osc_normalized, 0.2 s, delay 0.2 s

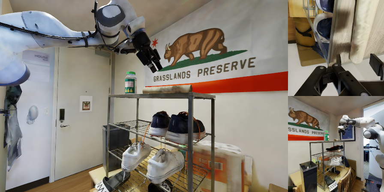R 641 -152 737, 43 -30 -85, 90 21 39, 56. Camera 257 -506 601, 66 75 3, 75 -66 2

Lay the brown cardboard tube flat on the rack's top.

[0.000, 0.000, 0.000, 0.000, 0.000, 0.000, -0.27]
